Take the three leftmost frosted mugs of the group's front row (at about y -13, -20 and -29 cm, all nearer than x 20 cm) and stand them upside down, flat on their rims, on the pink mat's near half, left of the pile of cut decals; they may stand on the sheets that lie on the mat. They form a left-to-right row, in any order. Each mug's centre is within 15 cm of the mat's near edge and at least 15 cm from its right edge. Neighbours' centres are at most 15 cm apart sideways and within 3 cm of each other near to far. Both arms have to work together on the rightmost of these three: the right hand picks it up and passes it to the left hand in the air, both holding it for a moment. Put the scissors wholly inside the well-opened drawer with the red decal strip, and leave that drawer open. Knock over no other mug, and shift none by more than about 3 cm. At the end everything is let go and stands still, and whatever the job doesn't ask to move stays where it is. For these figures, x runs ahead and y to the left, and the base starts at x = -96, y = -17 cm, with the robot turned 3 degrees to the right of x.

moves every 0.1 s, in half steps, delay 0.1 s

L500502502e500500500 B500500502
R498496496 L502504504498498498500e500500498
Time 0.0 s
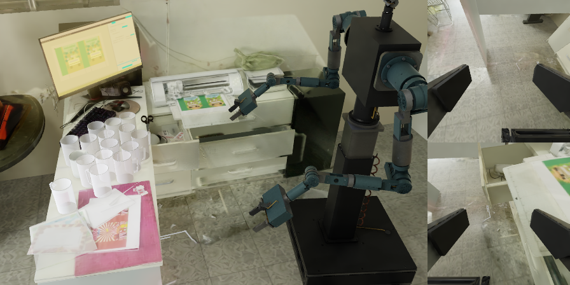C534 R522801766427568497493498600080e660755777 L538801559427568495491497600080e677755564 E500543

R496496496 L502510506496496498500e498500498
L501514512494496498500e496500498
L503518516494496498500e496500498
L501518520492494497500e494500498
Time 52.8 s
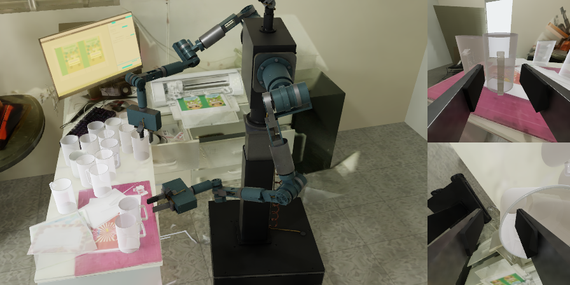C534 R421775665501600500409501541040e473704732 L438780560413500450450499587045e564753545 E500543

hold
hold
hold
R500500502500500502460
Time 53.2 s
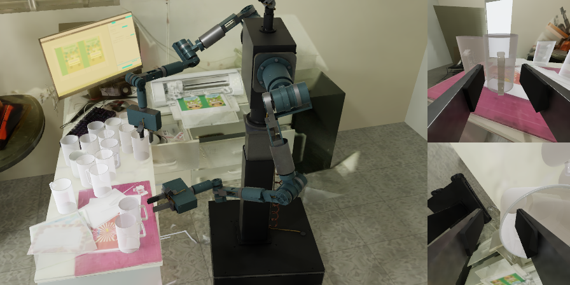C534 R421775665501600500409501541040e473704732 L438780560413500450450499587045e564753545 E500543

R500500506500502502460
R500502504500502500481
hold
hold
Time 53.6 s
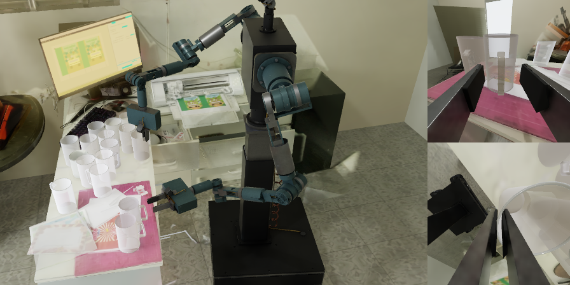C534 R421775665500600500409500542005e473704733 L438780560413500450450499587045e564753545 E500543

hold
R502494498
R500486496
R500480494
R501476492
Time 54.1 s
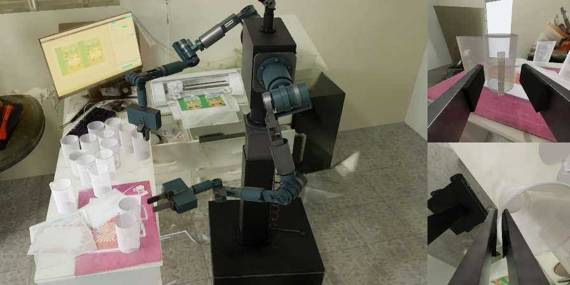C534 R421774666500600500409500542004e473703733 L438780560413500450450499587045e564753545 E500543

R499474492
R499474492
R501474490
R501474490
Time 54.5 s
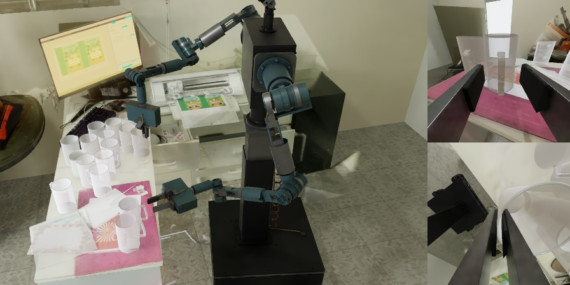C534 R421769664500600501410500543004e472701732 L438780560413500450450499587045e564753545 E500543

R500484494
R498494498
hold
hold
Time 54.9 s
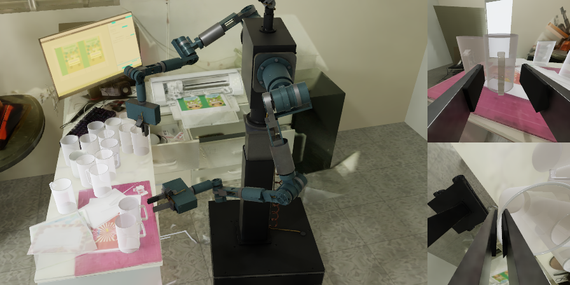C534 R421766663500600500410500543004e472700731 L438780560413500450450499587045e564753545 E500543

hold
hold
R501496488494504498496 L501498510492504497513
R501494478486508493496 L503496522484506497513
R502494474485510491496 L504496526482506495500
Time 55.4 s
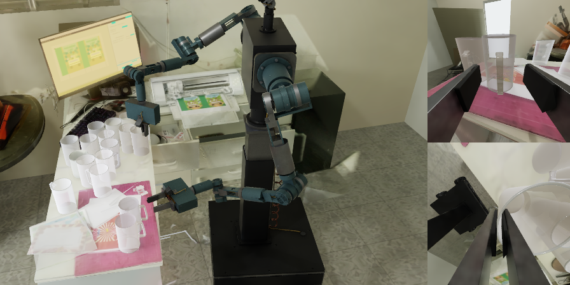C534 R421765661502600497410503544004e472700731 L438780561413499452452503587056e564753545 E500543

R502494476487512491496 L504494526482506495500
R502492476486512493496 L504494524484506495500
R500492474484512493496 L502496524484506495500
R500492474485512491496 L504496524482506495500
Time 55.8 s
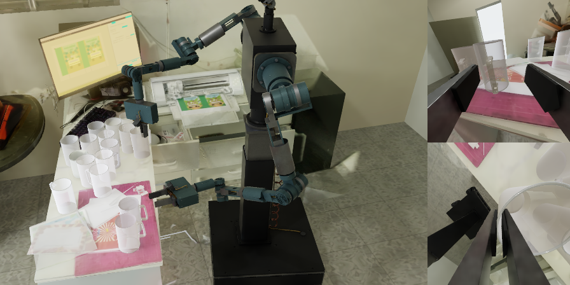C534 R421764656507599486415513551004e472700730 L439779566410496456456516588058e564753545 E500543

R502492474485512491496 L504494524482508495500
R502492474485512491496 L504494526482508495500
R502494476485512491496 L504494524482506495500
R502494476485512491496 L504496524482506495500
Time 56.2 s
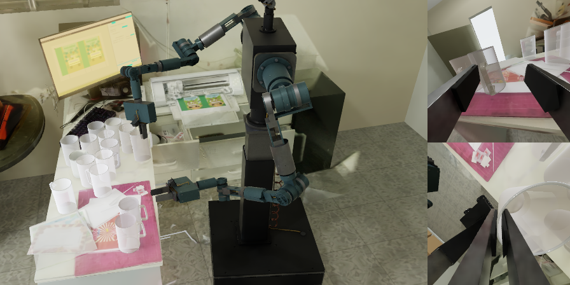C534 R422762650511596474421525556004e473701730 L440777572408494461461530587058e565753544 E500543

R502494476485512491496e497502508 L504496526482506495500
R502494474485512491496e497504510 L504496526484506495500
R499496478486512493496 L504494526484506495500
R502494476485512491496 L504494524482508493500
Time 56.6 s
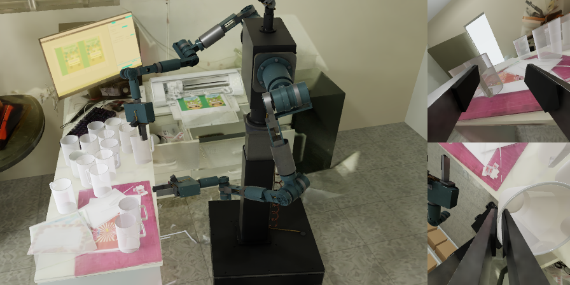C534 R422761644515591462428536559004e473702731 L441776577406493466466543584058e565753544 E500543

R502496476485512491496 L504494524482508493500
R502496474485512491496 L504496524482506495500
R504496474483512491496 L504496526482506495500
R504496474483512491496 L504494524484506495500
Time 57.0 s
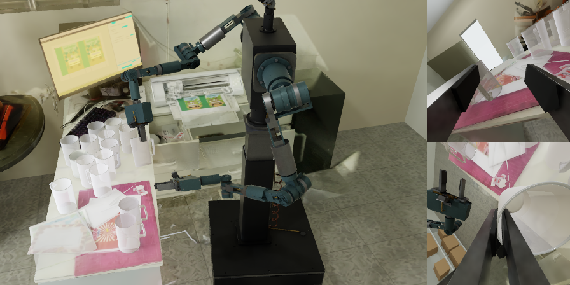C534 R423759639516585450436548560004e474706732 L442775582404493472473555579058e565753543 E500543

R502496476485512491496 L504494524484506495500
R502496474483514491496 L504496524482508495500
R504496474483514489496 L504494526482508495500
R504498476483512489496e505516510 L504494524482506495500
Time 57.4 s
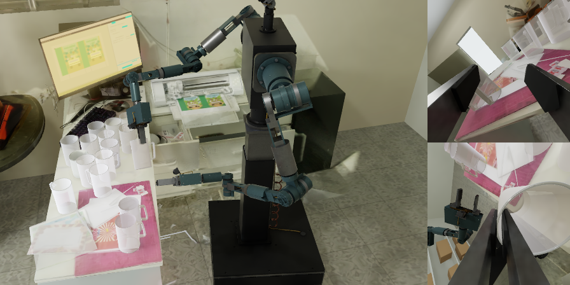C534 R423758633516577438446560559004e477711733 L443774588403494477479566572058e566752542 E500543

R504498474483512491496e507518512 L504494524484506495500
R503500478485512491496 L504496526484506495500
R504500476485512491496 L504496526482506495500
R504498474485514491496 L504496524482506495500
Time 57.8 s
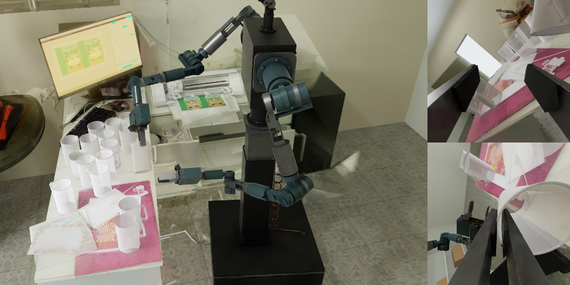C534 R423757628515567427456570555004e479715734 L443773593402495483485576564058e566752542 E500543

R506498474483514489496 L504494524482508495500
R506498474483512489496 L504494524484508495500
R506500476483512491496 L504494524484506495500
R506498474483514491496e518524505 L502496526484506495500
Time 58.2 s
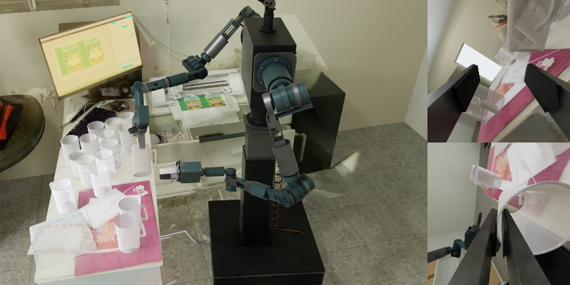C534 R424757623512556418467580550004e483721734 L444772598401497489491584553058e567752541 E500543

R506500474485514489496e518522505 L502494524484506495500
R506502476485512491496 L500494524488504497500e511504515
R506500476485512491496 L498494524492504497500e511504521
R505502486490506495496 L495496522494502498500
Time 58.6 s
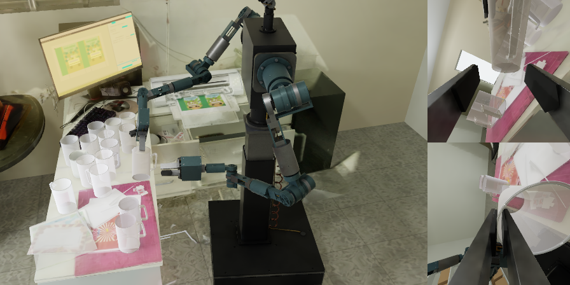C534 R424756617506545411477587543005e487725734 L445771604400499493496589545058e568753543 E500543

R502500496 L493494520496500498500
Re489496511 L495494514
Re487494515 L495496512
L493496514
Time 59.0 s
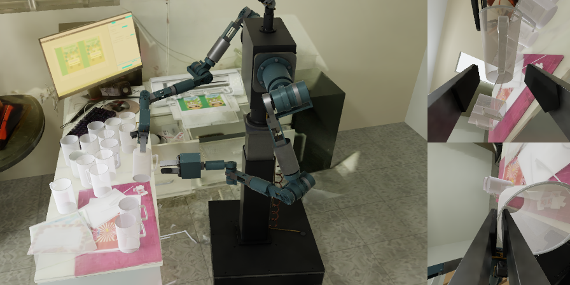C534 R426756615506542409479589540005e489727734 L444770607400500493497590543058e568753546 E500543

L491496513
L489498511
L489498509
L490496507
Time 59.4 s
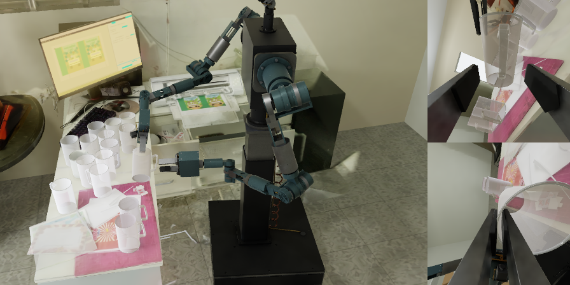C534 R425756616506542409479589540005e488726735 L442769610400500493498590543058e567754549 E500543

Re489494511 L494498506e505502512
Re487492513 L494498504e505502510
L492500499
L490500499
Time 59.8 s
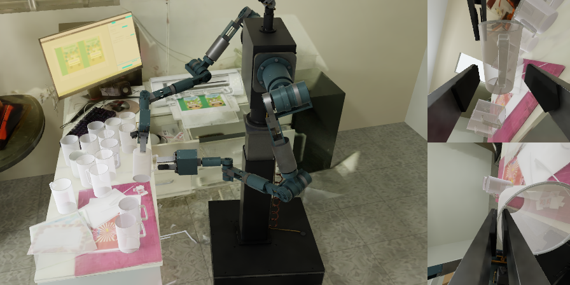C534 R425756615506542409479589540005e487726736 L440769611400500494498590543058e567755551 E500543

L492500499
L492500501
L492500501
L492498499
